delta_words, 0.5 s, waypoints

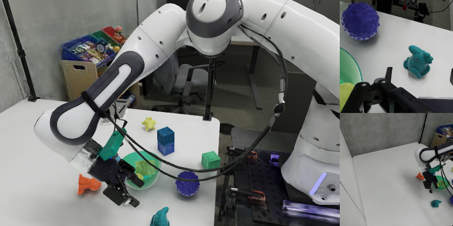R -87 549 471, 74 66 -14, -4 -16 -99, 83. Camera 657, 0 50 87, 100 0 0

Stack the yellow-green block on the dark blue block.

R left 8 up 52 away 87 tipnear 18 ccw 32 tipleft 17 close 1
